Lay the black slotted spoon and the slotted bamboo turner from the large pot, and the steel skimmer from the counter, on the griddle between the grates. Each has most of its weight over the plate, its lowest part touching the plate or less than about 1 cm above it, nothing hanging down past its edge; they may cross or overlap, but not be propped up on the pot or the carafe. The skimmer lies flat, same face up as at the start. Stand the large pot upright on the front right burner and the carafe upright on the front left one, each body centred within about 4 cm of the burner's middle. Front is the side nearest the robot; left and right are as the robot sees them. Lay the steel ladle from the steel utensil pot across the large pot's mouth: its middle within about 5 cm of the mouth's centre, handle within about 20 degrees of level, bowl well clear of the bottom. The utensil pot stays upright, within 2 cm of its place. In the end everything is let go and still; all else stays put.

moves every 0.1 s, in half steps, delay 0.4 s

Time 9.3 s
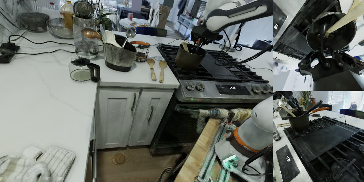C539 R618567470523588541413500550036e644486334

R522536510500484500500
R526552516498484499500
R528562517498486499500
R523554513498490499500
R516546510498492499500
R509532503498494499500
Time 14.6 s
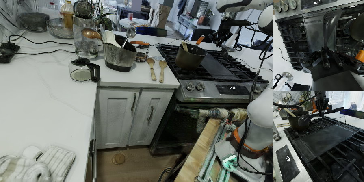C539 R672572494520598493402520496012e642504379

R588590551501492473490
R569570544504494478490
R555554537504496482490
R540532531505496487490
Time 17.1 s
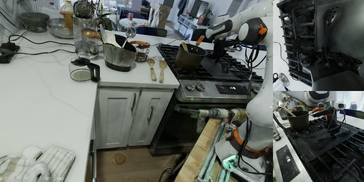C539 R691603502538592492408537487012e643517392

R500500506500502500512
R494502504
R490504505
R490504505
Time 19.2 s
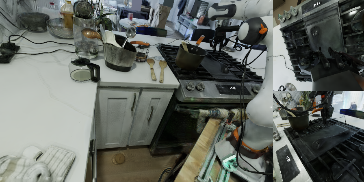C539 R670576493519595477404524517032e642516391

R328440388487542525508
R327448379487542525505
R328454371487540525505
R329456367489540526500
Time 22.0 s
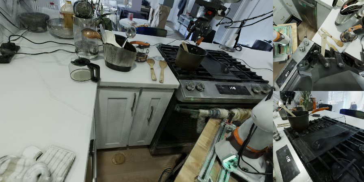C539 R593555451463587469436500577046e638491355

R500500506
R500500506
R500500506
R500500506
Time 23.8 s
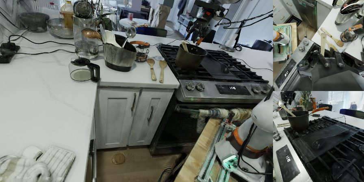C539 R592558451463587468435501576046e638492356

R492524480
R495516483
R497512484
R497506484
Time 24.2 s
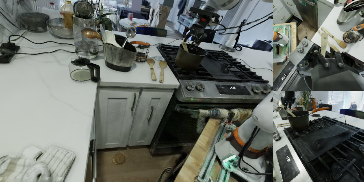C539 R589566449464587467435502576046e637492356

R499502485
R499500485505498504460
R499500485505498504460
R499500485503498503460
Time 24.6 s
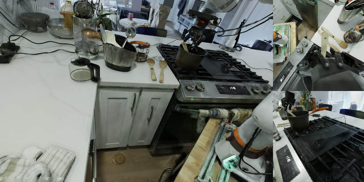C539 R589568449464587467435502576046e637492356

R499500485504500501465
R499500485504500501474
R499500485504500501476
R501502485502500501476
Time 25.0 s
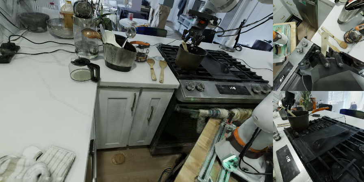C539 R589567449464587467434502575026e637492355

R500502487502500501476
R501504492
R501506496
R501506498
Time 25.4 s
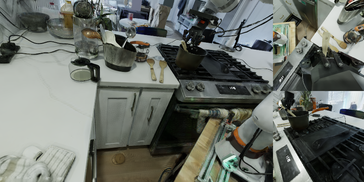C539 R589567448463587468435500576024e637491354

R502506501
R501506503
R501506503
R501506503
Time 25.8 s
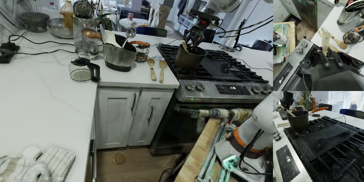C539 R589567447462587469435499576024e638490352

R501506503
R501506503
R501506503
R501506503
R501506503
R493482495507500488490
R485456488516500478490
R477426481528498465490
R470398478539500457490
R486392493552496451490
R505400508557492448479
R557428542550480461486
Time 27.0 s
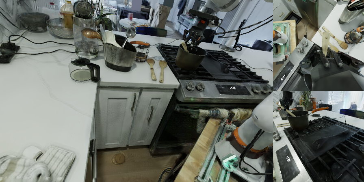C539 R588566446471591472433502574024e638489349

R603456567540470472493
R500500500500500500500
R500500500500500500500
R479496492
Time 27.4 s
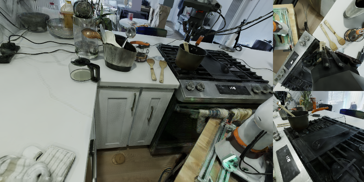C539 R586552444498600495427501569002e640487340

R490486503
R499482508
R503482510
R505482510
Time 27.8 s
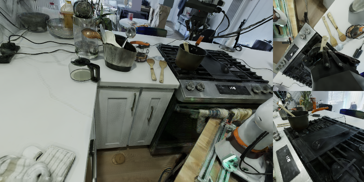C539 R589553445501600499423502564000e641487338

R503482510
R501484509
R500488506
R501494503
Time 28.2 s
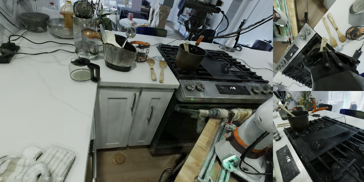C539 R589553445502600499424502565000e640487338

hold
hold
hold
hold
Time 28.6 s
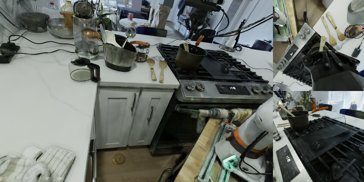C539 R589551447501600501425500566000e641487338

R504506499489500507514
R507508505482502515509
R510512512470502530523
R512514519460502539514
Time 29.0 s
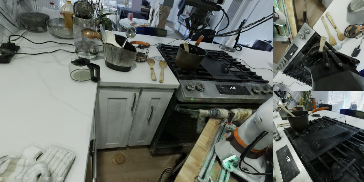C539 R589551447501600501425500566000e641487338

R514516526459502543525
R512514532462502541517
R505512532468500535517
R499508527474498531508
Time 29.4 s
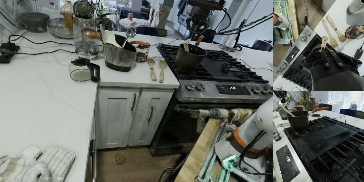C539 R591552445492599489427501568019e640488342

R494504523480498525510
R493502519484498520500
R494498517490498516505
R495498515493498514500
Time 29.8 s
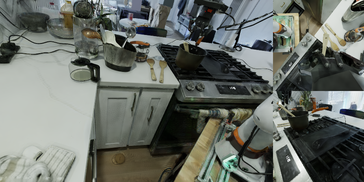C539 R595554448475593472428502570043e639490350

R495496513496498511500
R498496512497498509500
R498496512499498508500
R496498511499498508500
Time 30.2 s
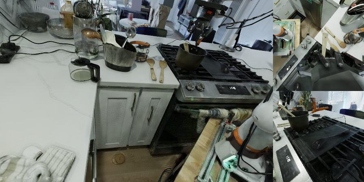C539 R595555449470589466428502570048e637491355

R498498510500500506500
R498500506
hold
hold
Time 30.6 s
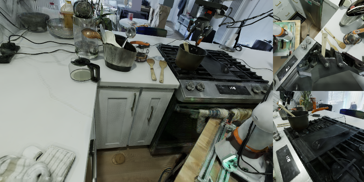C539 R594555450468588465428501569048e637492357

hold
hold
hold
hold
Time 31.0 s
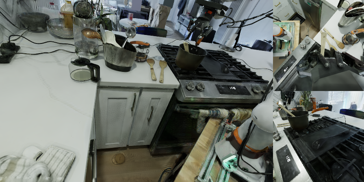C539 R594555451466587465428500569048e637492358

hold
hold
R496522492
R489544483
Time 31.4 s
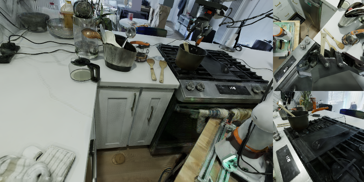C539 R594555450466587464428500569048e637492358

R483562477500498500500
R479572475
R481566476
R485554477
R490538481506500500500
R494526483506502500500
R497518486508502501500
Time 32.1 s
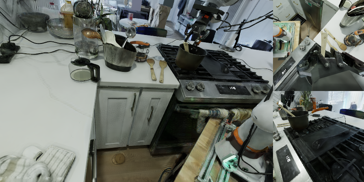C539 R591564448467586462427502568048e636492358

R498514489508502501500
R500508489508500501500
R500504489506500500500
R499504491506500500460
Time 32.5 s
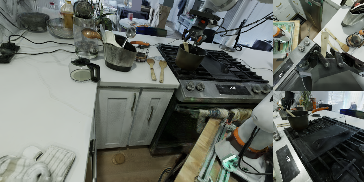C539 R590567447467586462427502568048e636492357

R499504491506500500460
R499506491506500500460
R499506491506500500462
R499506491506500500471
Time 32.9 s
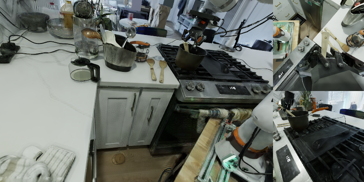C539 R590567447467587462427502568046e636492357

R502506490506500500477
R502506490504500499477
R502506490501500498477
R503506492
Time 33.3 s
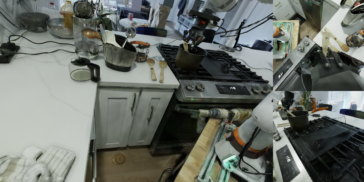C539 R590567447467587463427501569024e637492356

R501506496
R503506499
R502506501
R502506501
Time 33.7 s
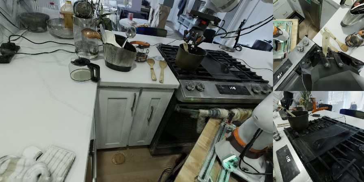C539 R590567446466588466427499569024e637491353

R502506501
R502506501
R502506501
R502504501
R502504501
R502504501
R502504501
R500504500
R500504500
R492480493508500490490
R485456484518500481490
R476426478532500471490
R470396476545500463490
R484392490556496459490
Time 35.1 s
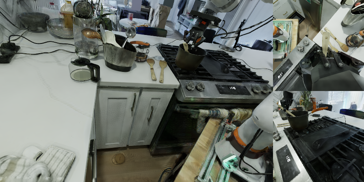C539 R590568445468588465427500568024e638490352

R501402503563492457490
R553432536555482467490
R597458567542472477490
R635480590528466489490
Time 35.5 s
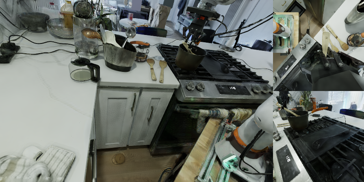C539 R587557442490598484424503565024e639488343

R656492604518462496490
R663494606513460498490
R661492608513458500490
R655490607513456500490
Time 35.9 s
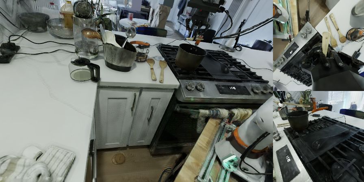C539 R599552449504600504416501554023e643487336

R649490612511456498490
R646490615511456498490
R643486620511456500490
R642486624511456500490
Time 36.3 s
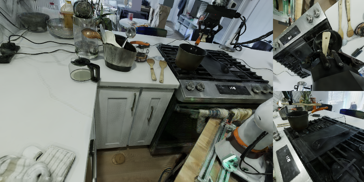C539 R621553460503600508407499538023e645487338

R643486627511456500490
R638506625511460500490
R630526622509462499490
R609560610509468499490
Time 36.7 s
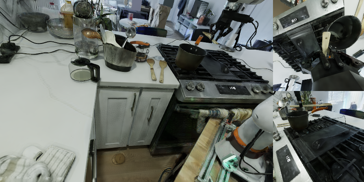C539 R647555474501599513401499514023e646488345

R590584599507474498490
R564604583507482498490
R547612570507488498490
R536614558506492500490
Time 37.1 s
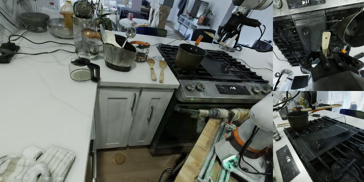C539 R666563485498599515400499496024e645492356

R532618548506494500490
R529608543506494502490
R528598540508496503490
R520572537508496503490
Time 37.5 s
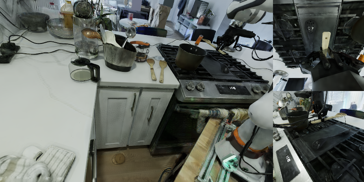C539 R673582492499599515401500490024e644496367

R514552533508498503490
R508530531508498503490
R504516529509498503490
R502506529509498503490
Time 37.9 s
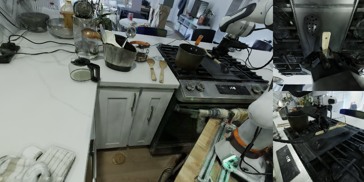C539 R676598493499599514401501488024e643500373

R505504527509500505490
R504500525507500505490
R506498524507500505490
R506496524506500502490
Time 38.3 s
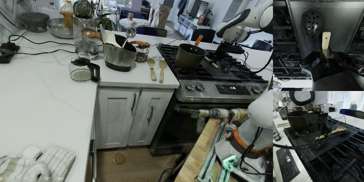C539 R676604494500599515401501487024e643502375

R506494524506500502490
R506494524506500502490
R506494524506500502490
R504494523505500504490
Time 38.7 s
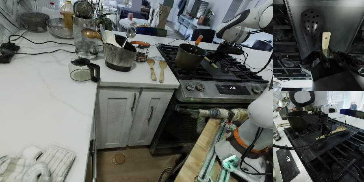C539 R676604494499599515401501487024e643502376

R503492520
R502492518
R502494513
R500498506
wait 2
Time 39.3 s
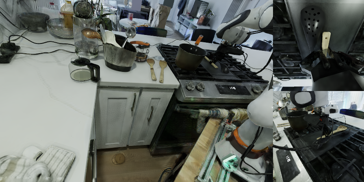C539 R677604496498598518401500488024e644502376

R498500495
R498498495
R498498495
R498498495
